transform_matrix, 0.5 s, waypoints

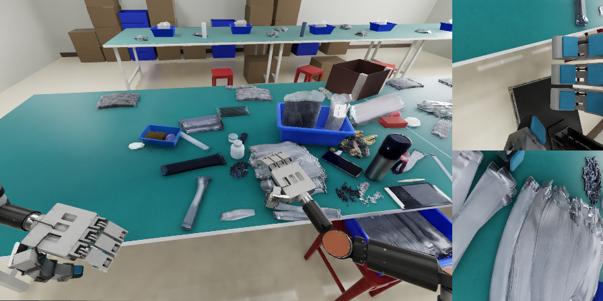R 603 -175 30, 21 1 -98, -96 21 -21, 139, tips -101 -35 149, -162 -198 129, -133 -217 126, -104 -235 124. L 310 350 81, 4 -3 -100, 31 -95 4, 18, tips -99 69 133, -89 99 125, -63 115 123, -35 126 115. Base. Head 0 41. Camera 126 1 652, 75 0 -66, 0 -100 1
right matrix: -0.207 -0.955 0.212 0.603 -0.977 0.213 0.005 -0.175 -0.050 -0.206 -0.977 0.030; gripper: 0.139; thumb: -0.101 -0.035 0.149; index: -0.162 -0.198 0.129; middle: -0.133 -0.217 0.126; ring: -0.104 -0.235 0.124
left matrix: 0.950 0.310 0.037 0.310 0.312 -0.950 -0.032 0.350 0.025 0.042 -0.999 0.081; gripper: 0.018; thumb: -0.099 0.069 0.133; index: -0.089 0.099 0.125; middle: -0.063 0.115 0.123; ring: -0.035 0.126 0.115
base: 0.000 0.000 0.000
head: 0.000 0.717

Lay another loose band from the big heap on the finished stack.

right matrix: -0.196 -0.959 0.204 0.603 -0.979 0.202 0.007 -0.157 -0.048 -0.198 -0.979 0.050; gripper: 0.099; thumb: -0.100 -0.046 0.146; index: -0.138 -0.166 0.143; middle: -0.110 -0.184 0.140; ring: -0.083 -0.202 0.138
left gripper: 0.019; thumb: -0.099 0.070 0.133; index: -0.089 0.099 0.124; middle: -0.063 0.114 0.123
